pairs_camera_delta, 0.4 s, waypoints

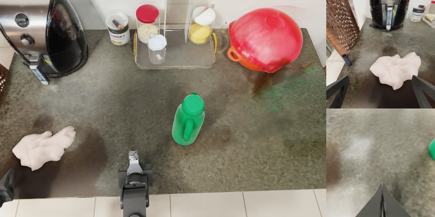R -91 176 772, -9 -43 90, 100 -5 7, 0. L -501 192 677, -5 -68 73, 100 -3 4, 99. Camera 839, 3 -44 -90

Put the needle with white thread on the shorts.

R: position x=-144 y=-36 z=+10 rotation rx=+0.2 ry=-8.4 rz=-18.8 grip=-1
